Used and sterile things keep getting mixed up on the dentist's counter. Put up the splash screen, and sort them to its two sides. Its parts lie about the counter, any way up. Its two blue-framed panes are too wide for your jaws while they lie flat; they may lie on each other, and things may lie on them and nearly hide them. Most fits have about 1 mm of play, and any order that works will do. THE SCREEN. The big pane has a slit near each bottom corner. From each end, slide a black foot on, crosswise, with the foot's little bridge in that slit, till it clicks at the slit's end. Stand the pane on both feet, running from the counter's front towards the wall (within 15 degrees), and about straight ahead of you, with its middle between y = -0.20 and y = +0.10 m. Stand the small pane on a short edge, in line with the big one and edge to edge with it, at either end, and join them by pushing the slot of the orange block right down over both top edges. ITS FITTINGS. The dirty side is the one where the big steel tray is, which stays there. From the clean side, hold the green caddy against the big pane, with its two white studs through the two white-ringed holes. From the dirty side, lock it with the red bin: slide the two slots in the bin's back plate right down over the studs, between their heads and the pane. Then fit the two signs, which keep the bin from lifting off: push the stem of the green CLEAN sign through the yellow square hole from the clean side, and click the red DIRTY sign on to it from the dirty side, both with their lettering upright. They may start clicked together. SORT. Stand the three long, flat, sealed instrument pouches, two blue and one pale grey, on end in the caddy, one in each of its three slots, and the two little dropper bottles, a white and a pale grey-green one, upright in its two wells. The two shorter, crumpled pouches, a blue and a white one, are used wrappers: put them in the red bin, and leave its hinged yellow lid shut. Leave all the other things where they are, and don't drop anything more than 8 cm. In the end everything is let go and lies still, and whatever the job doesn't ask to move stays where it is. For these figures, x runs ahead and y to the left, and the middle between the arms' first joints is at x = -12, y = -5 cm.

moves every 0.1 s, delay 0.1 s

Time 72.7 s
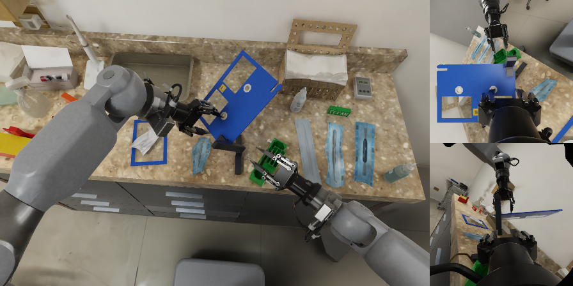C564 R524670323423508563545438564036e634636207 L499663342564574520439565454059e410605248

R503497506490498492500e491481498 L485487502514507510490
R501498510489498489500 L485490501514508511490
R500497510489497489500 L485492501514508510490e486505492
R500497511489497489500 L484495502514507510490e482510494
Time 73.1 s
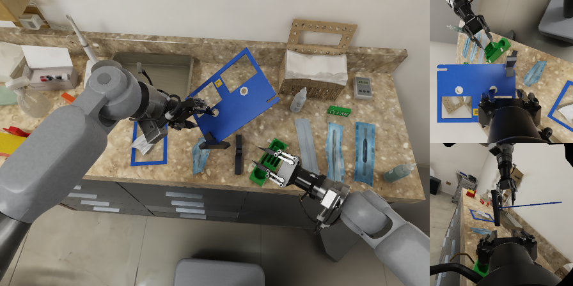C564 R525670324422527557535445575036e630628206 L491659343554579530425561475059e407605244

R501498512488498489500 L486496501514507509490
R500498511488498489505 L487499500514508510490
R500497512488498490505 L485498501514508510490
R500498512488498490505 L485498501513507510490e481513494
